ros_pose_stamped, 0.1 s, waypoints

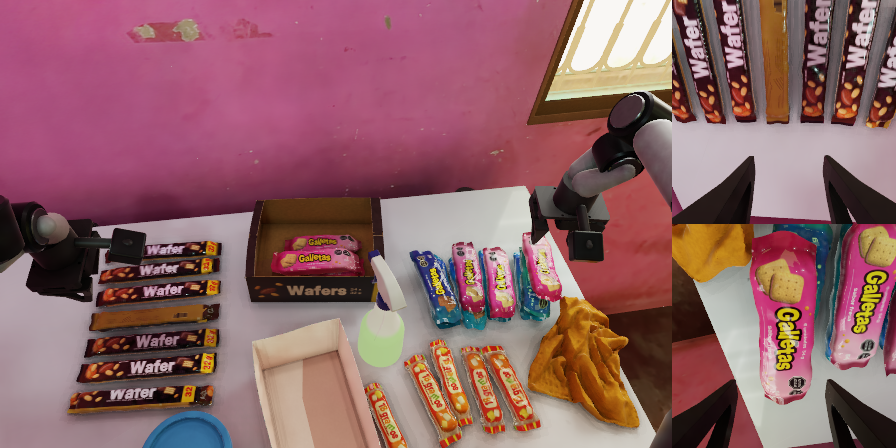R 477 -366 123, 0 0 -100, 20 98 0, 56. L 456 372 164, 9 0 -100, -100 4 -9, 43. Camera 11 62 778, 64 -8 -77, -13 -99 0
right_pose: {position: {x: 0.4775, y: -0.3664, z: 0.1232}, orientation: {x: -0.103, y: -0.995, z: 0.000, w: 0.001}}
right_gripper: {position: 0.0555}
left_pose: {position: {x: 0.4556, y: 0.3724, z: 0.1641}, orientation: {x: -0.694, y: 0.719, z: -0.033, w: 0.032}}
left_gripper: {position: 0.0425}

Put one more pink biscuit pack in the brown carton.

right_pose: {position: {x: 0.4777, y: -0.3619, z: 0.0981}, orientation: {x: -0.103, y: -0.995, z: 0.000, w: -0.002}}
left_pose: {position: {x: 0.4556, y: 0.3718, z: 0.1645}, orientation: {x: -0.693, y: 0.720, z: -0.030, w: 0.027}}
left_gripper: {position: 0.0431}
